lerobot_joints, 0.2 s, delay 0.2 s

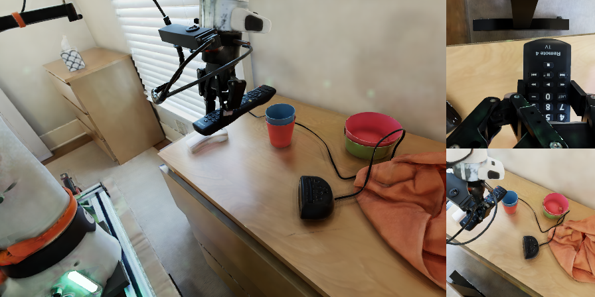R joints 8 -10 -6 -146 -1 119 3, 359 14 171, -31 -1 -95, 1 100 -1, 50. Camera 136 -391 441, 38 70 -61, 79 -58 -18
{"j1.pos": 8.1, "j2.pos": -9.6, "j3.pos": -5.9, "j4.pos": -145.6, "j5.pos": -1.0, "j6.pos": 119.4, "j7.pos": 3.2, "grip.pos": 57}

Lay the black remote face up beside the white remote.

{"j1.pos": 12.2, "j2.pos": -7.2, "j3.pos": -3.1, "j4.pos": -146.9, "j5.pos": 4.3, "j6.pos": 121.8, "j7.pos": 9.4, "grip.pos": 12}
